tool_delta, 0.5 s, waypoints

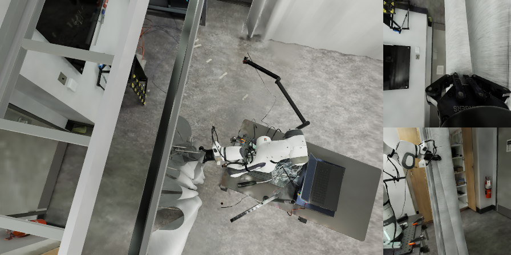R 1 1832 219, -92 38 -3, 4 0 -100, 10. Camera 2316, 0 97 22, 100 0 0

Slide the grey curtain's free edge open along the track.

R492519509500499501490
